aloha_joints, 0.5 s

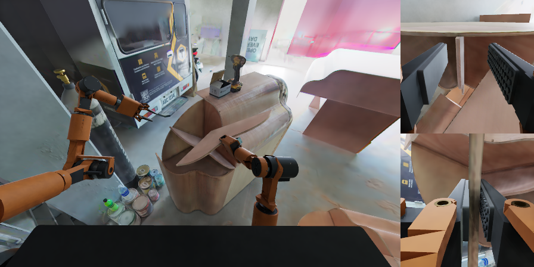R joints 118 -114 -99 -116 -18 90 56, 515 -111 262, 82 12 -56, -43 -50 -75, 8. L joints -139 -87 93 -82 -38 96 -54, 705 280 268, 43 -56 -71, 43 -56 70, 41. Torso joints 142. Base. Camera 51 1 737, 74 0 -68, 0 -100 1
[-2.421, -1.518, 1.624, -1.423, -0.660, 1.673, -0.950, 0.57, 2.056, -1.983, -1.723, -2.031, -0.314, 1.565, 0.984, 0.11, 0.142, 0.000, 0.000, 0.000]

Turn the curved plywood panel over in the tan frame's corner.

[-2.421, -1.518, 1.624, -1.423, -0.660, 1.673, -0.950, 0.56, 2.003, -2.002, -1.752, -1.972, -0.356, 1.452, 1.507, 0.00, 0.142, 0.000, 0.000, 0.000]
